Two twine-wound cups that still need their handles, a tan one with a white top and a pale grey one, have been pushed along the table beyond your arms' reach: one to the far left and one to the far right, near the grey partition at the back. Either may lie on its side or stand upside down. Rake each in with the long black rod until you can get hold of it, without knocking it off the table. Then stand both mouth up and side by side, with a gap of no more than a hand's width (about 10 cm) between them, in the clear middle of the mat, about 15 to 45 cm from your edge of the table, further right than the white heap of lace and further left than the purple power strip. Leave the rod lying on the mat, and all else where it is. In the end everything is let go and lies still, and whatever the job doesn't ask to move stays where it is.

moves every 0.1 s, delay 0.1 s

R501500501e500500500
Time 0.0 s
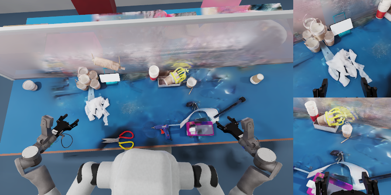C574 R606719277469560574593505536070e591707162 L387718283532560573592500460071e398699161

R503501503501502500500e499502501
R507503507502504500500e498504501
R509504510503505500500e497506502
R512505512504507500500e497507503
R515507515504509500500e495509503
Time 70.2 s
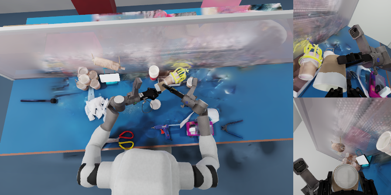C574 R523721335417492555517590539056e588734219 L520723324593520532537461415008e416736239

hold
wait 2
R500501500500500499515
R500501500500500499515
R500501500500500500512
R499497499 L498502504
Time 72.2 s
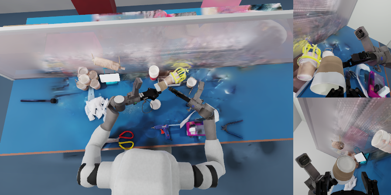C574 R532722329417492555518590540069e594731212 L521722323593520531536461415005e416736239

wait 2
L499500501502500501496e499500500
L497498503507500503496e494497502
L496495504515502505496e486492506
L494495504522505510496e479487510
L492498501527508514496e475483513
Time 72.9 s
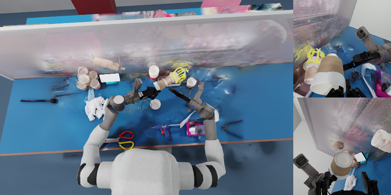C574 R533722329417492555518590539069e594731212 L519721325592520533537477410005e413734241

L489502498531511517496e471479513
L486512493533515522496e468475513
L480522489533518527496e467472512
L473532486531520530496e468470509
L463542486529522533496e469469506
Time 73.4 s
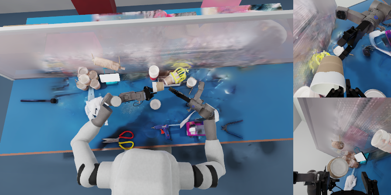C574 R533722329417492555518590539069e594731212 L512726323590536525509541409005e399723247

L452548489525522535496e471469504
L442548494520519535496e474471501
L438544497516516533496e478473499
L441536499512513529496e482477498
L451526500508509522496e487483498
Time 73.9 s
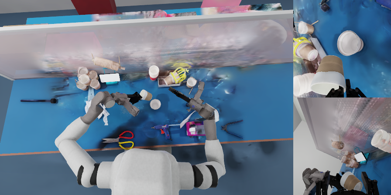C574 R533722329417492555518590539069e594731212 L483750319561577519445559441005e386709248

L469515501504505514496e492490498
L487507499501502506496e497496499
L497502499
L498502499
L498502499
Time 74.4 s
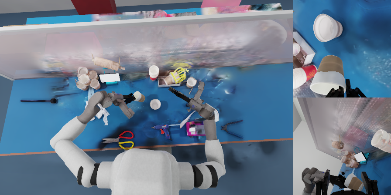C574 R533722329417492555518590539069e594731212 L476753320553582519436554446005e383706248

L498502499
L498501499
hold
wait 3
L501501500502502501496e500500501
L503502500506507504496e501500502
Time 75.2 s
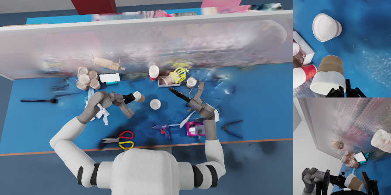C574 R533722329417492555518590539069e594731212 L475754319552583519435554447005e383705248

L505503500511513507496e502499505
L509502500515518509496e503498508
L511504499517523512496e504497510
L511505497518526514496e506497512
L509505496519528516496e505496512
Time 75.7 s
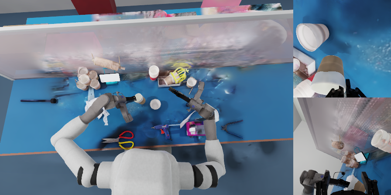C574 R533722329417492555518590539069e594731212 L477757319543586526413547488005e385704251

L507505495518528517496e505496512
L505505495516527517496e506495512
L502505497514525517496e505495511
L500504498511521515496e505496510
L500502499508515511496e504497507
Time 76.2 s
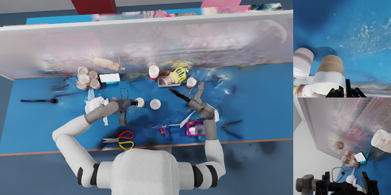C574 R533722329417492555518590539069e594731212 L477761318529589534409515539005e387702256

L501500499505509506496e502498504
L502499499502504502496e501499502
L502498500
L502498501
L502498501
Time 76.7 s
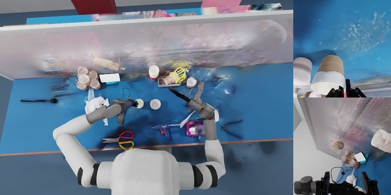C574 R533722329417492555518590539069e594731212 L477761318527589536412508547005e387702257

L502499501
hold
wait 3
L500502500
L500504500
L500506499
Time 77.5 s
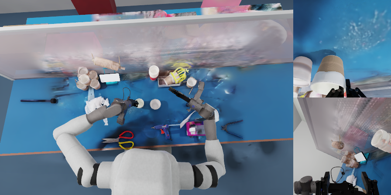C574 R533722329417492555518590539069e594731212 L477761318527589536412508547005e388702257

L500507499
L501506499
L500505499
L500505498
L500505499
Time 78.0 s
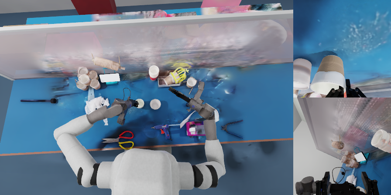C574 R533722329417492555518590539069e594731212 L478763318527589536412508547005e388702257

L500506499e499496502
L500505499e499496502
L498504500
L498504501
L498505500
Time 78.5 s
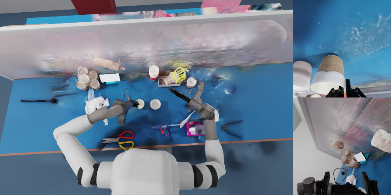C574 R533722329417492555518590539069e594731212 L478765318527589536412508547005e388702257

L499505499
L499505499
L499504499500499500522
L500502499500499500522
L499502499500500501518
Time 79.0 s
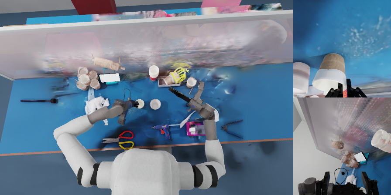C574 R533722329417492555518590539069e594731212 L478766318527589537412508547015e388702257

L500501499
hold
hold
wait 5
L498495497
L496490495
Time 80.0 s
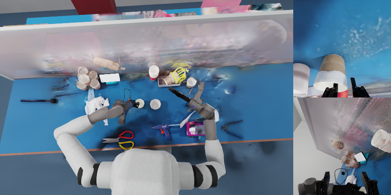C574 R533722329417492555518590539069e594731212 L478766317527589536412507547026e387702257

L494486496
L494484497
L495485497500499499500
L494485497
L494485499501500500540
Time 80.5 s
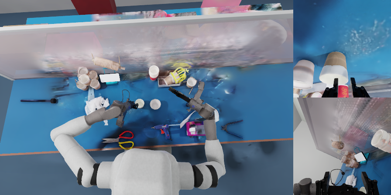C574 R533722329417492555518590539069e594731212 L476760314527590535412509546026e385699256

L496484500501500500540
L497483500501500500532
L496483500501500500513
L496483500
L496483500
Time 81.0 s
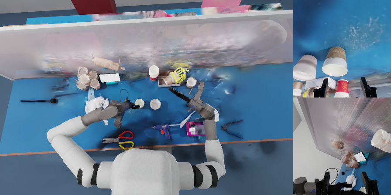C574 R533722329417492555518590539069e594731212 L475754312528590535412509547069e383696255

L497483501
L496483501e495484502
L497488501e495485501
L497495502
hold
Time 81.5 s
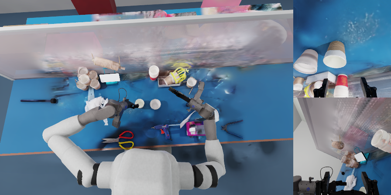C574 R533722329417492555518590539069e594731212 L473747312527589536412508547069e381691256

hold
hold
hold
hold
hold
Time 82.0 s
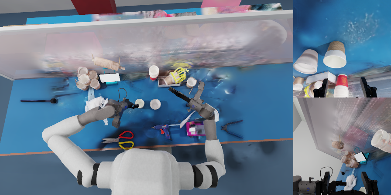C574 R533722329417492555518590539069e594731212 L473747312528589536412508547069e381691256

hold
hold
hold
hold
hold
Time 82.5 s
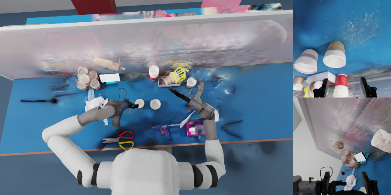C574 R533722329417492555518590539069e594731212 L473747312527589536412508547069e381691256

hold
hold
hold
hold
hold
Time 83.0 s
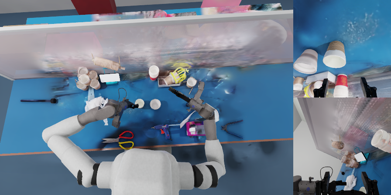C574 R533722329417492555518590539069e594731212 L473747312527589536412508547069e381691256

done
